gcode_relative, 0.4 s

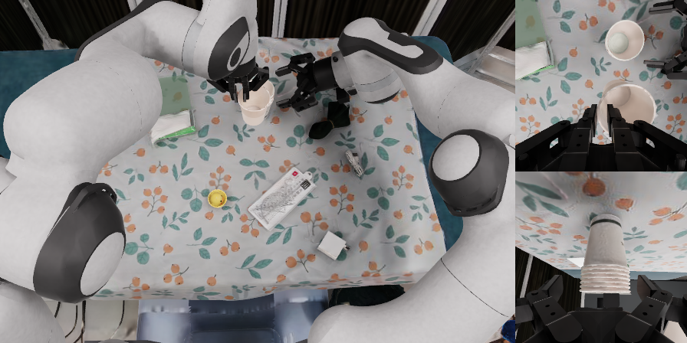R 661 -124 108, 1 86 -51, -100 -1 -3, 85. L 562 -28 239, -3 -4 -100, 3 -100 4, 13. Camera 30 -48 1080, 38 -2 -92, -1 -100 2

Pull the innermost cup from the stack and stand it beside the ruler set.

T1 G91 G1 X-50.7 Y-19.4 Z8.1 A-8.2 B2.8 C-3.9 S85.0
T2 G91 G1 X-53.3 Y10.1 Z-16.9 A0.0 B0.0 C0.0 S13.6
